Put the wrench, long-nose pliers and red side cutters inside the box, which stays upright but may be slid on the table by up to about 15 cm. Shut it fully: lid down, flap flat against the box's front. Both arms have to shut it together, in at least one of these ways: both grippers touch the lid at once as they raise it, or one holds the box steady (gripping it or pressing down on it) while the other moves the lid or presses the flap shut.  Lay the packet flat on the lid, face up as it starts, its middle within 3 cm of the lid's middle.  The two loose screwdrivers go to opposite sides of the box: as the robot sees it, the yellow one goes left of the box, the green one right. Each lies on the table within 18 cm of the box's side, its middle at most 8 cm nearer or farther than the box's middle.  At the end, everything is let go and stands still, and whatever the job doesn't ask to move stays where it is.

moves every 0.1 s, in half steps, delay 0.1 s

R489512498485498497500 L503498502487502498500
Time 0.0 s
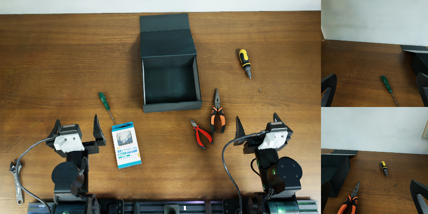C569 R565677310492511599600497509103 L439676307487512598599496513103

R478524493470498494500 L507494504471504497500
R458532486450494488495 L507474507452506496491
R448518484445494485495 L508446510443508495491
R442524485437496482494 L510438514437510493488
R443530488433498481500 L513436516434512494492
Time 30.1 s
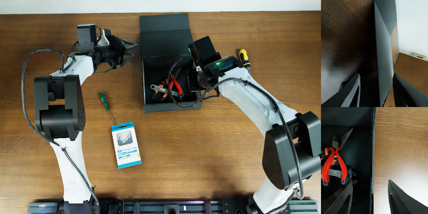C569 R530699346497593538600499508045 L474706382574549546531414540042

R506592499487500494500 L515506513
R505590496487500494500 L533514527501498503500
R497550498492500497460 L543522529
R493514500497500501460 L542524531
R493506500499500502479 L530522530497492501500
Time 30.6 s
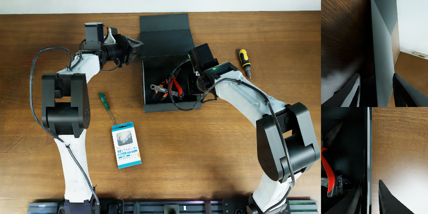C569 R530708347498593536600499508004 L481709385576549544533414538042

R494508498 L523520530499490502500
R497504491 L512496511506498502500
R500500483500500500500 L506474494513504502500
R499500473 L500460486521508502505
R497500464 L500454478525512502505
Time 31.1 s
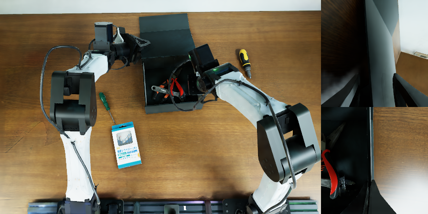C569 R531708346498593537600499507004 L485712387576547545534413535044

R496500473 L499440494534518504500
R492500483 L497424515544520506500
R488504489 L493414524554524505506
R487506491496496499497 L491408528562526508506
R487506491 L488392518572528508500
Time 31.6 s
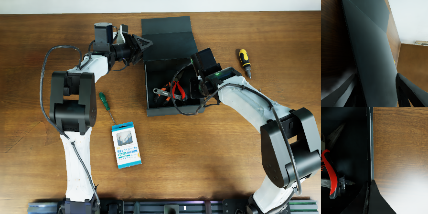C569 R532708344499593537600499506004 L487707387581541543539409512052

R487506491 L483376510581530509500
R487506491 L485374494590532510500
R487506491 L489372478595532513500
R487506491 L492370458603532516500
R487504494 L495374443607530520500
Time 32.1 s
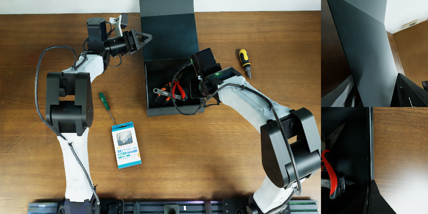C569 R532708344499593537600499506004 L486694386587524542542418460052

R487504494 L498390431604528522505
R488504497 L498404424599524521505
R488504497499496502527 L498424438577518518500
R489504498499496502527 L495440453556512514500
R494504501499498502517 L494450462544508510500
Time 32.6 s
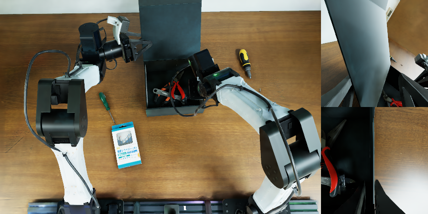C569 R530708342498593535600498509029 L487683376591513539540455420057

R509502508 L495454465539506507500
R510468507503506502500 L494454467534506506500
R505434503506506502500 L494456467533506505500
R499406473512502503500 L494458467533504505500
R497382447520500506500 L492460466531504504500
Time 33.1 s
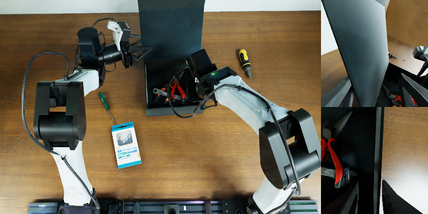C569 R530704339499595532599497511030 L487682372592510538539472412057

R480402416537492510489 L491460460534504506500
R469450392547488513489 L490460457539504510500
R469520375547486510486 L486462452545504511500
R478562372543488508491 L483464450553504511500
R491594381538492501492 L479468445559504513500
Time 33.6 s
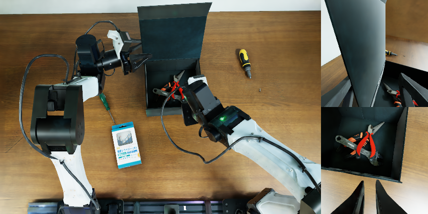C569 R518696318479579558596504529011 L487680365593506536536494407057

R498610392534496499500 L480474441562504515500
R508588424527502499493 L487486426576502523500
R520564449521506497500 L494498416590500527500
R528534480514512497500 L500510418594498532500
R528516495508514496500 L503522427591498533500
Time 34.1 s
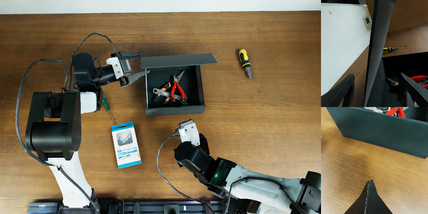C569 R513711301470567568592501539000 L486683351594502534531540414057

R527506504507514497500 L501526445579496529500
R521504505506512499500 L501524460568496524500
R521504502503510499500 L483508472545496516500
R519504501503508499500 L464494478525498510500
R514504500503506499500 L440490481511498505500
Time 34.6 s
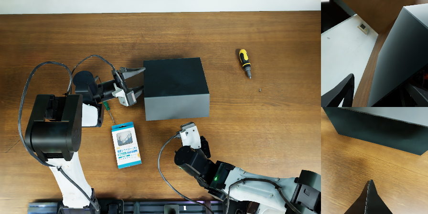C569 R516712301474566570593499536000 L486687343594502534522574436057

R509500501 L420486482506496502500
R504498501 L429480483504496501500
L446480483
L472482484
R497496501 L486482485
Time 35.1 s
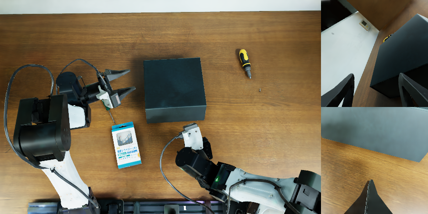C569 R517713301476566571594498534000 L474688342593503536523573435057

R497496501 L492480490
R497496501 L491480492
R497496501 L491482492
L492482494
L494486494
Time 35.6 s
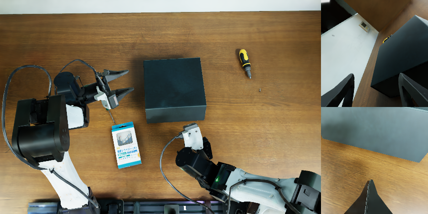C569 R517712301476565572594498534000 L473687341593502535522574437057

L496492495
L498498496
hold
hold
hold
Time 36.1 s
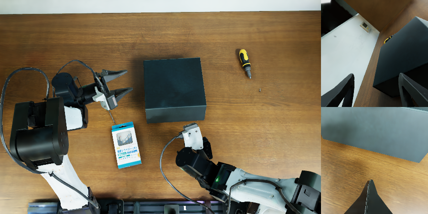C569 R517712301475565572594499534000 L473686341593502536523575437057

hold
L512502501489492502500
L523502501478484504500
L537504506461472507500
L553508511444462511500
L559506520436452512500
L556500535433446513500
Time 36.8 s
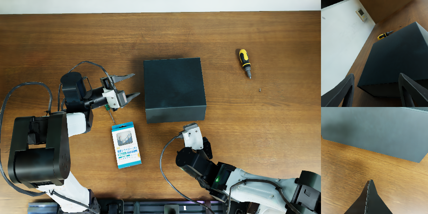C569 R517712301475565572594499534000 L482687338588520544529550418057

L552504538429440512500
L550506541426438513500
L545524540427436516500
L541546540427438516500
L526556537447448510500
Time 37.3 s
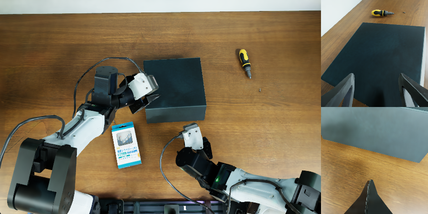C569 R517712301475565572594499534000 L495693337569556545550508414057

L513562535468460505500
R492498523 L500564522479474505500
R483494546499498502500 L498556511488484504500
R485496569 L502546504492492502500
R488500579498496499500 L502552497491496503500
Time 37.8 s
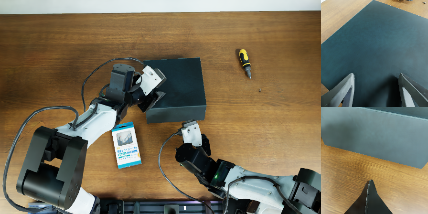C569 R515711307474564572594501533000 L496699341561562549563499422057

R493506568498496496500 L503536495493498503500
R493508556498494496500 L502520494494500501500
R493508546498494496500 L502522494493500503500
R494506544 L502522494493500503500
R495506543 L502522494494500501500
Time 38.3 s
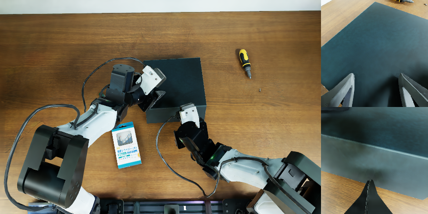C569 R514711318473565571594501534000 L496700341561562550563500423057

R496506545 L502522494494500501500
R497508544 L502522494493500503500
R498506542 L502522494493500503500
R504506527 L502520494494500501500
R511504519501506498500 L502520494494500501500
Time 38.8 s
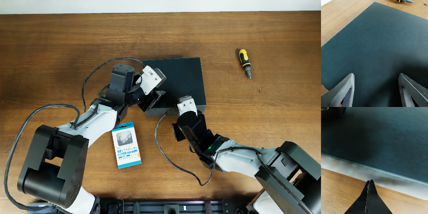C569 R513712322472566569593501537000 L496700342561562550563500423057

R512502518501508498500 L502520494494500501500
R512502518501508498500 L502520494494500501500
R512500518501508498500 L502520494494500501500
R512502518501508498500 L502520494493500503500
R511500519501508498500 L502520494494500501500
R512502518501508498500 L502518494494500501500
R512500518501508498500 L502520494494500501500
R510500517501506498500 L500520493493500503500
R510500517503506499500 L500518493493500503500
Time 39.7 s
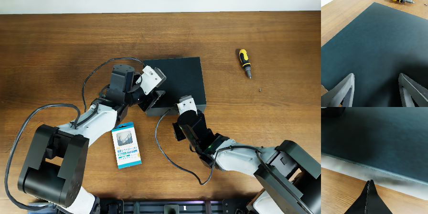C569 R513712323472566569593501537000 L496700342561561550563500423057

R508500513503506499500 L501518491493500503500
R508498513503506499500 L502516494
R508498513504506498500 L502516494
R508498513504506498500 L496472495500498500500
R508498513504506498500 L491426499503494499500
R508498513504506498500 L452418475496476499500
R508498513503506499500 L414414463496458499500
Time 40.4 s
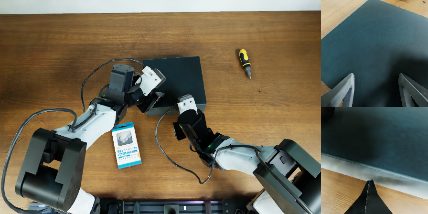C569 R513712324473566570593501536000 L494698337558567546565495424057

R507498507 L384414453496440499500
R505498503 L364420451494428501500
L358430450494424501505
L355438450493420503505
R498480482502502501514 L353448446492420504505
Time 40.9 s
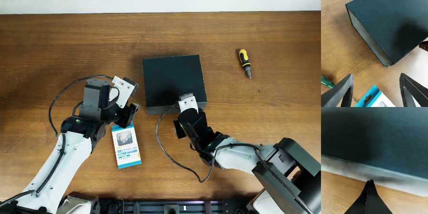C569 R514712325474566571594500534000 L469690321534577554590490458061

R497460462503504502506 L353454446494420506500
R457450442493504503516 L351458445496420507500
R413450429481502504512 L352460443496422507500
R374476422460504502534 L352464443496422509500
R359496419448508501526 L354462445498424511500
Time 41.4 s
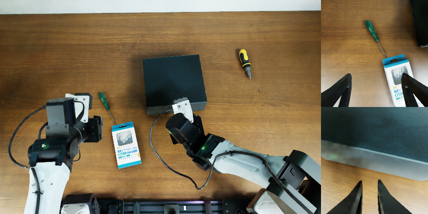C569 R507706316482574564595495532033 L440689304503587549599491511064

R354512413441510498537 L359474448494430513506
R355514407438512499526 L364488451489436512506
R359510409441514501535 L392490463492452512500
R364512408443514502524 L417490473495466511500
R396520418451512501521 L450476492502482511500
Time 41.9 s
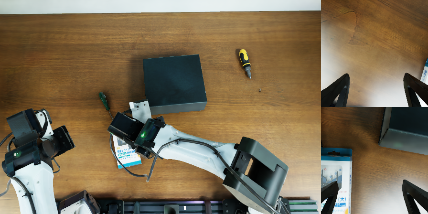C569 R480705305496593537597494525093 L418693292484593532586497551069

R422524426458508501510 L467472502505492511500
R457520439470504501505 L477468509509498511500
R474516449477500502500 L479466510509498511500
R489514452483496500500 L481466511509500511500
R490514454486494500500 L481466511509500511500
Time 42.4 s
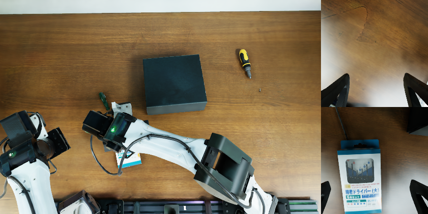C569 R471706302497597526598498519102 L416694291483594530584498554069

R494516455484494499500 L483468510509500511500
R494516455484494499500 L489474509509500508500
R496514463488496499500 L494484506506500506500
R498512474491498499500 L495492504
R505508486 L498496503
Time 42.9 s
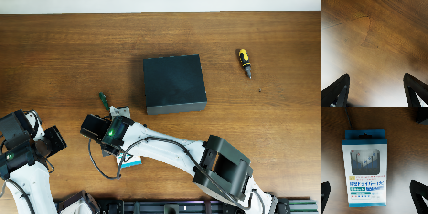C569 R469707297495598521598500521102 L414690292479592533584500554069

R506506494
R506504499
R504504501
R504504501
R504504501
R504502501
R504502501
R504502501
hold
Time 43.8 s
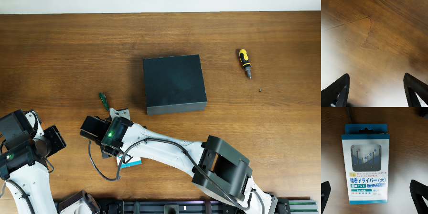C569 R470708296496598519598500521102 L414690292478592534584500554069

hold
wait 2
R499530497502494497500
R498562492502488494500
R499570497502490494500
R502564501502492494500
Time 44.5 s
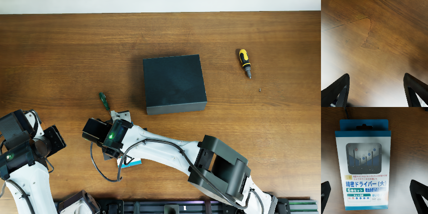C569 R471716295498598518597498523102 L414690292478592534584500554069

R494538508503496499500
R489522512505496503500
R489512512505496503500
R493506510
R496504509
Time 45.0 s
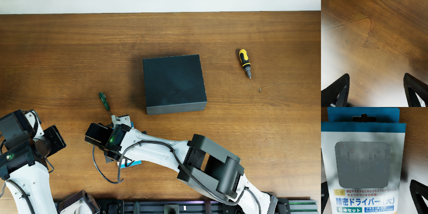C569 R470721295497598519597498524102 L414690292478592534584500554069

R496502509
R494500508
R494500508
R496500509
R496500509
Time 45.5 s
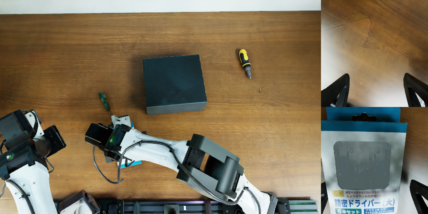C569 R470722295497598519597498525102 L414690292478592534584500554069

R494500508
R494500508503498502460
R494500508503498502460
R498500506503498499460
R501500506503500499460
R501500506503500499460
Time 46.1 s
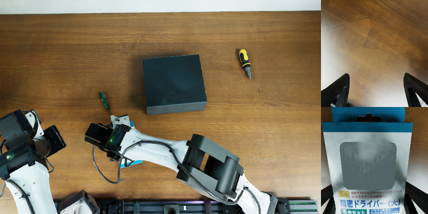C569 R469722295496598519597499525077 L414690292478592534584500554069

R501500506503500499460
R501500506
R499500504
hold
hold
R502500504
R502500504
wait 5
R492446502503498507490
R483394503504498512490
R492344516505500513490
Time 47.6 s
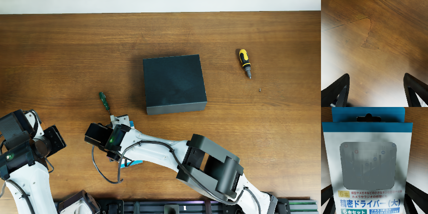C569 R471721296500598520597495525077 L414690292478592534584500554069

R490300525504502522490
R504284548504504529490
R528294572503506528490
R556342599502508523490
R572380611501506520490
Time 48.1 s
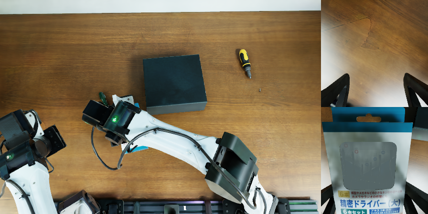C569 R478692308500597523598495520077 L414690292478592534584500554069

R581424615497504515490
R582448614494504513490
R577468615494502515490
R571492616493500514490
R562514608494500513490
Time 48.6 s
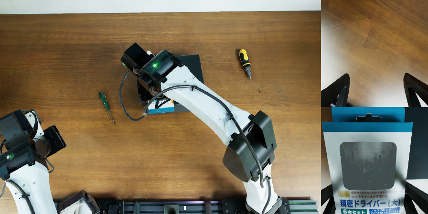C569 R501687336504597525599494508077 L414690292478592534584500554069

R554522599495498514490
R523532552493496514490
R497540515492492516490
R481536489490492515490
R478536475488492514490
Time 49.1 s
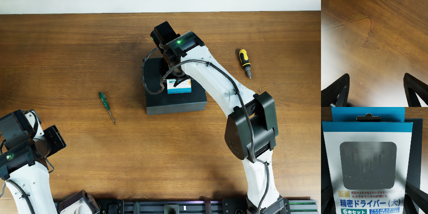C569 R512698350506597524600492505077 L414690292478592534584500554069

R476516479490494515490
R477512480490494515490
R477512480488496514490
R479512478488498514490
R479512478488498514490
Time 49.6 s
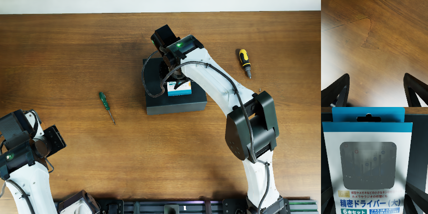C569 R511699350505597525599493507077 L414690292478592534584500554069

R479512478488498514490
R479512478488498514490
R479512478488498514490
R479488481489496517490
R478464483490496518490
R474470478490496518490
R464476475494496520490
R464488483497498519490
R468500483495498518490
R472502481492498516490
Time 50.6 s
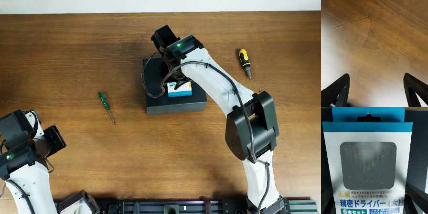C569 R512699349506597523599492507077 L414690292478592534584500554069

R473510479491498513490
R473508479491498513490
R473508479491498513490
R473508479491498513490
R473508479491498513490
R473508479491498513490
R473508479491498513490
R473508479491498513490
R473508479491498513490
R473508479491498513527
R473508479491498513527
R473506479491498513522
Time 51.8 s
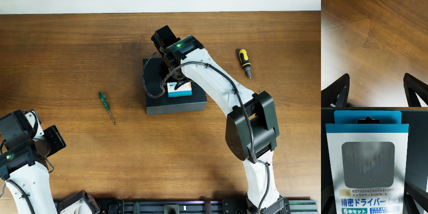C569 R512700350505597524599493507102 L414690292478592534584500554069

R476504479491498513500
R477504480491498513500
R479502481490496510500
R479464481493494510500
R475426483497494512500
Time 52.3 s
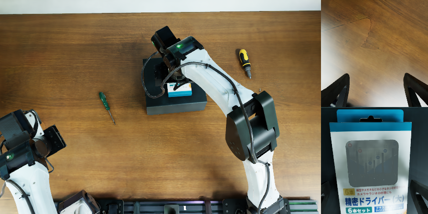C569 R510700348502598521600497507102 L414690292478592534584500554069

R455396491508492510496
R436376505520492509500
R396408504532486510487
R365452503537480510489
R358508496535478505485
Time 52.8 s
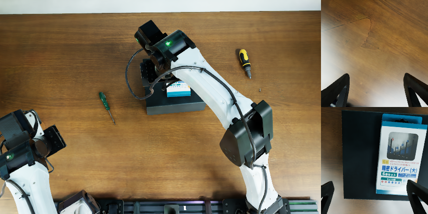C569 R492685342492596527598503519088 L414690292478592534584500554069

R364536490530480501489
R379558490530480499485
R387572491529480496490
R396578497529482496487
R399580499528482497491
